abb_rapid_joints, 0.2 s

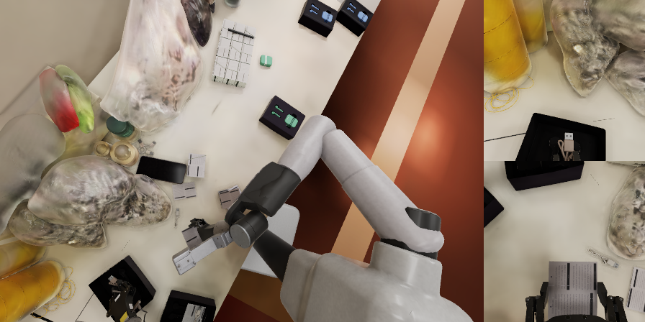R joints 43 45 -66 -121 93 55 -44, 368 -25 113, 37 37 -85, 69 -72 -2, 63. L joints -30 42 44 -92 -66 46 20, 547 202 65, 61 -20 -77, -31 -95 0, 18. Camera 409 -186 782, -15 -18 -97, -93 -31 20
T_ROB_R: MoveAbsJ [42.8,45.2,-66.4,-120.6,93.1,54.6,-43.8], vmax, fine, tool0;
T_ROB_R: g_MoveTo 63.5;
T_ROB_L: MoveAbsJ [-30.2,42.3,44.3,-91.8,-65.5,46.0,19.7], vmax, fine, tool0;
T_ROB_L: g_MoveTo 18.0;

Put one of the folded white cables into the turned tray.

T_ROB_R: MoveAbsJ [43.7,44.9,-66.8,-120.4,93.5,54.5,-44.5], vmax, fine, tool0;
T_ROB_R: g_MoveTo 61.9;
T_ROB_L: MoveAbsJ [-30.4,42.2,45.0,-90.4,-64.5,44.7,18.5], vmax, fine, tool0;
T_ROB_L: g_MoveTo 0.0;
